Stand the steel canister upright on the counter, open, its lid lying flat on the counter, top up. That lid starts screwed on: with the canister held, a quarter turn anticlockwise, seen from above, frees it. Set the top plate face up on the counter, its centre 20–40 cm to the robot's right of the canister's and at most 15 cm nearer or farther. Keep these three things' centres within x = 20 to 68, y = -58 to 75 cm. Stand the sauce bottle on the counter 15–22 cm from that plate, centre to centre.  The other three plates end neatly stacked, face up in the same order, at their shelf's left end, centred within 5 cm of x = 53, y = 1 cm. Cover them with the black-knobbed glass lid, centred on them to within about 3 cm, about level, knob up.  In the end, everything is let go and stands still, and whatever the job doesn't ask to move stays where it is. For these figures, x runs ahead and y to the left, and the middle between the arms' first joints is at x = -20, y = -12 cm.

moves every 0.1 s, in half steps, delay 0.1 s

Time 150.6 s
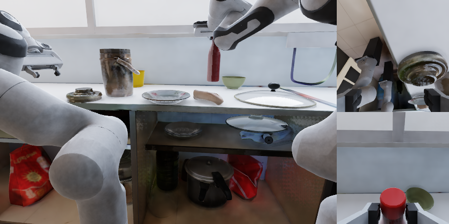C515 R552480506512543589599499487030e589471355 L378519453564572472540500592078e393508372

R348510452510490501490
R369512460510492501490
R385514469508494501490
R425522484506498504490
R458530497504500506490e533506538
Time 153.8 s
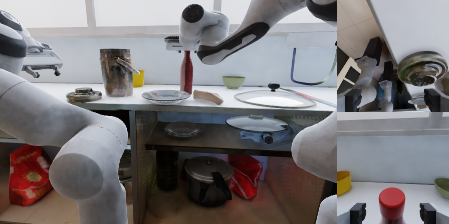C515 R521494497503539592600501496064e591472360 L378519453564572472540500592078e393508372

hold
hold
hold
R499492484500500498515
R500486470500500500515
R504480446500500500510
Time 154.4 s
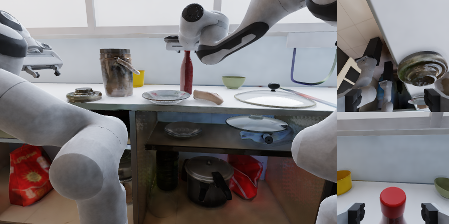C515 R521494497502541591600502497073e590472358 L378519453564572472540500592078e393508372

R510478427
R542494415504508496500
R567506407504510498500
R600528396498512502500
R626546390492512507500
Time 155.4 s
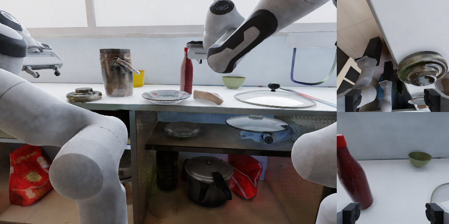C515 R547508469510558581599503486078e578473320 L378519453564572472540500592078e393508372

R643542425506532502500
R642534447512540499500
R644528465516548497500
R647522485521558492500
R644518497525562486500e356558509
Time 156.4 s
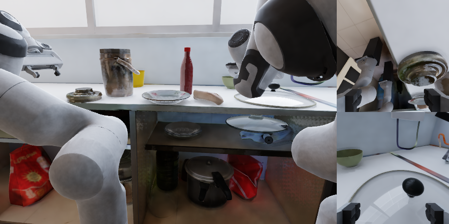C515 R596524461558550564575498434078e552485316 L378519453564572472540500592078e393508372

R550488500519524490500
R530484500517514493500
R516482501513508493500
R506480502514504495500
R502482502512502497500
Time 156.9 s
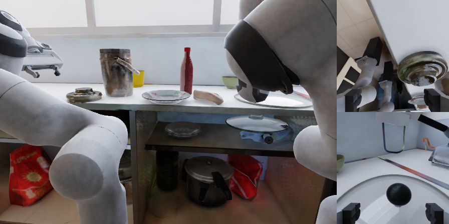C515 R603525462568545559566498425078e545489321 L378519453564572472540500592078e393508372

R502482502512502497500
R504482502512502497500
R502484502510502497500
R502488502508500499500
R500494502
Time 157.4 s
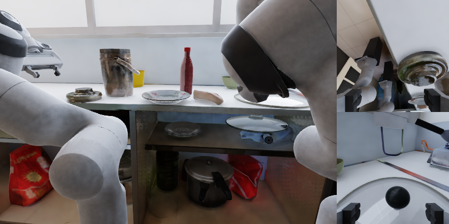C515 R603524461569541559565500424078e543490320 L378519453564572472540500592078e393508372

hold
hold
hold
hold
hold
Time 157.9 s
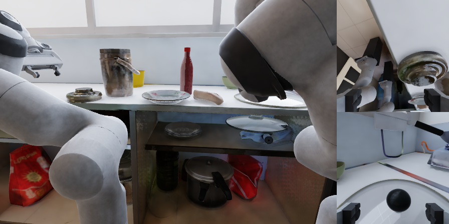C515 R603523462569540560565502424078e542491321 L378519453564572472540500592078e393508372

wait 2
R506510502502500496500
R514516505504500494500
R527524508509500487500
R537528509513502483500
R539524511515502483500
R537518513513504483500
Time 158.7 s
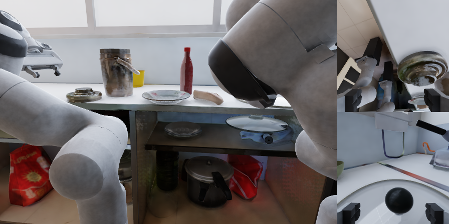C515 R607527464569536563567502425078e538494326 L378519453564572472540500592078e393508372

R533510515513504483500
R530506520513502483500
R526502520511502485500
R523500518511502485500
R515494513507502489500
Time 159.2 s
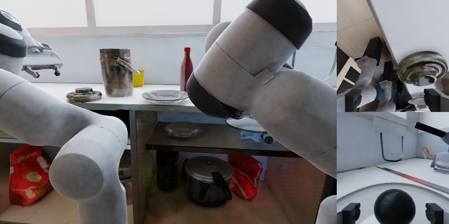C515 R613532467572527564566501425078e530503338 L378519453564572472540500592078e393508372

R505488510507502491500
R496484506506500494460
R492482505504500496460
R492484505504500498460
R494484504504500498460
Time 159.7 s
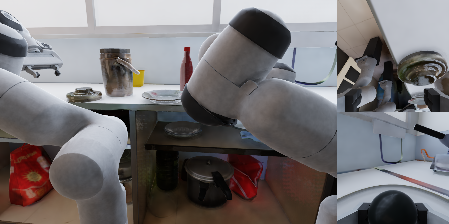C515 R615533468573524564566501425049e527507342 L378519453564572472540500592078e393508372

R494484504504500498460
R494484504504500498460
R494484504
R494484504
R496484504
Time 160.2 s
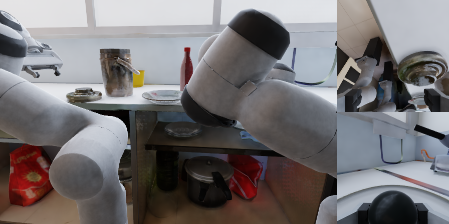C515 R615533468573524564566501425049e527508342 L378519453564572472540500592078e393508372

R498486504
R498486502
R500488502
R502488500
R504490500
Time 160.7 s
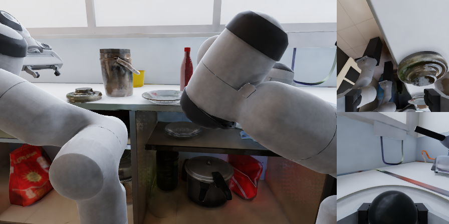C515 R614532469573522565566501425049e526509342 L378519453564572472540500592078e393508372

R506492498
R506494498
R506496498
R504498498
hold
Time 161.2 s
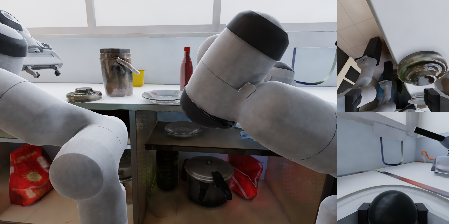C515 R614531469573522565566502425049e526508341 L378519453564572472540500592078e393508372

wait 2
R502486500
R502470500
R500448496
R496434496
R478436480498500502490
R465446465500498502490
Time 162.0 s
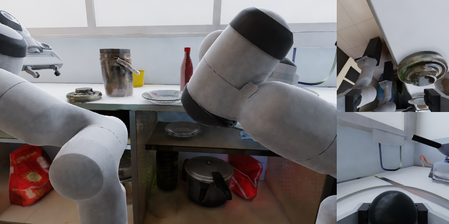C515 R616523468575519564565502424049e527507338 L378519453564572472540500592078e393508372

R442456430502498502490
R426462401506498502490
R416466374508500499490
R409464355510500497490
R404468349510500495490
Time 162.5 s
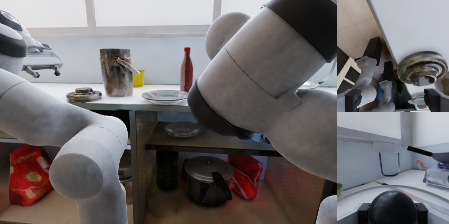C515 R605511455575517564564506424049e531507318 L378519453564572472540500592078e393508372

R404470347512500495490
R402480349510500497490e573612308
R402486353508500497490
R401496359504498498490
R399502363500498500490
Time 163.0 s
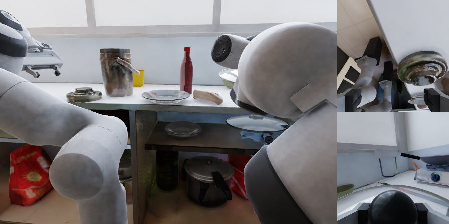C515 R585505430574514565564512424049e543520283 L378519453564572472540500592078e393508372

R395512368498496502490
R390520374496496502490
R389526382496496500490e619538433
R387530388496496500490e607518452
R390544400496496504490
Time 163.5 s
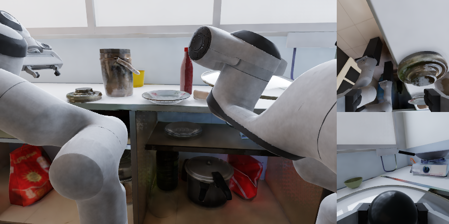C515 R565508406571518568566514426049e566533263 L378519453564572472540500592078e393508372

R395558410496496506490
R402578423497494508490e569484487
R411592433499494508490e564476493
R420616446497492510490
R426634454495490512490
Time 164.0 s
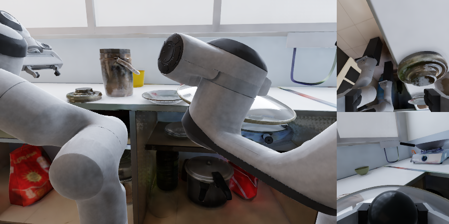C515 R547519389565525571569517430049e582535258 L378519453564572472540500592078e393508372

R433648463495490512490
R439656469495490512490
R453656486497490510490e520470504
R462654501497488508490
R476646528498486504490
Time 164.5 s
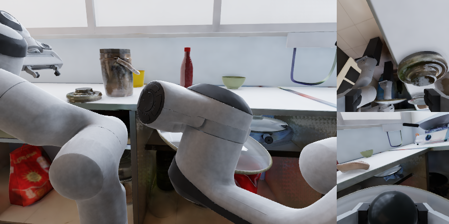C515 R533546381557535574573521435049e588534257 L378519453564572472540500592078e393508372

R486642547500484502490e466498505
R502634576502484496490e438512507
R512628597504486494490
R522612625507486487490
R529602638507488485490e358536535
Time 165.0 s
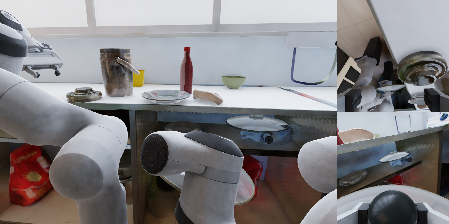C515 R528571389548537580579521443049e580535259 L378519453564572472540500592078e393508372

R525586646507486483490e345540550
R522570649507484481490
R512540654508482475490
R502518658508480473490
R489492663510478471490
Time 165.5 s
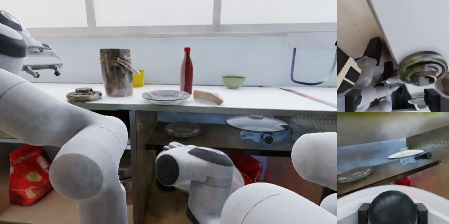C515 R530586415543531585585516451049e552540269 L378519453564572472540500592078e393508372

R479474666512476469490
R478468658514476469490
R477468648514478471490
R480472626512482475490
R482476608510486479490
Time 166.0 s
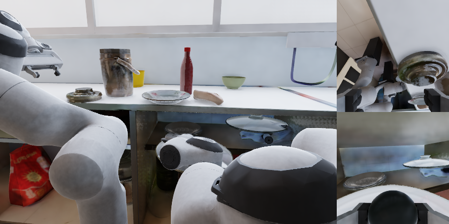C515 R526584444536521591592506462049e529550290 L378519453564572472540500592078e393508372

R484480581509490485490
R489482561509492489490
R493484535507492491490
R497484516506494494490e495504512
R500482504504494496490e498496502
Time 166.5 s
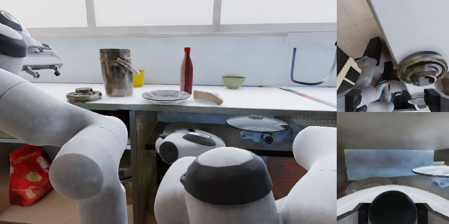C515 R524583459534515593594502466049e521556303 L378519453564572472540500592078e393508372

R504482498
R506484498
R508486497
R512488497
R512492497
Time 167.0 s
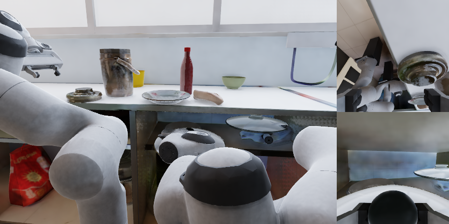C515 R523582459532514594595500468049e521557304 L378519453564572472540500592078e393508372

R512496495
R508500495
R502500496
R498502496
R496502496
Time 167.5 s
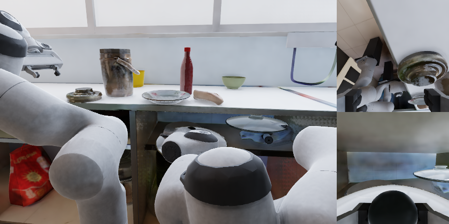C515 R524581459532513594595501468049e521556304 L378519453564572472540500592078e393508372

R496502496
R498502496
R498502496
hold
hold
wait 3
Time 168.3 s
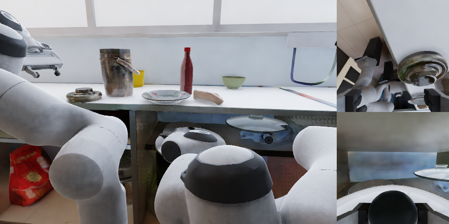C515 R524581459531514594595501468049e521556305 L378519453564572472540500592078e393508372

hold
R501500516
R500500530
R497500564
R492500599
R486498633
R482496658
R481496668
R477496670
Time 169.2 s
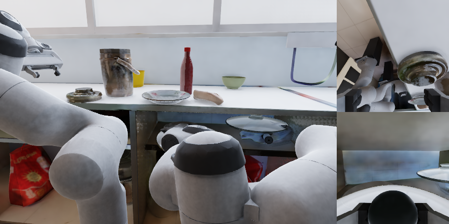C515 R525581474533515593594503466049e517555319 L378519453564572472540500592078e393508372

R475500666502496494490
R470502663502496494490
R470506661502494494490
R470508661502496494490
R474510654502496494490
